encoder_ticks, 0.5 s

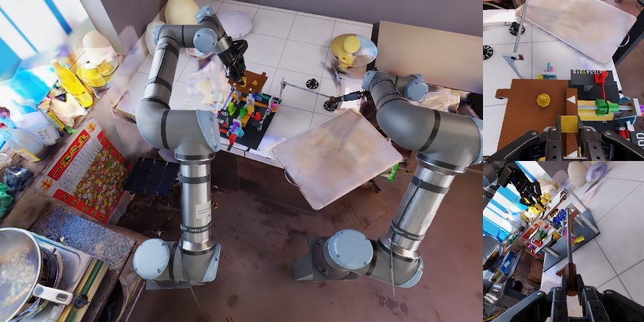R joints -110 -134 -74 -99 155 -80, 650 -430 150, 7 94 -35, 63 -31 -71, 17. L joints -95 -139 -40 -104 63 115, 733 -8 209, -23 -44 -87, -89 46 0, 21. Camera -122 18 1068, 47 0 -89, -4 -100 -2
798,529,1205,923,3807,1134,17,971,468,1593,868,2765,3360,21

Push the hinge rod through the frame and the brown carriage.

806,529,1201,939,3812,1147,0,972,468,1585,875,2765,3361,0
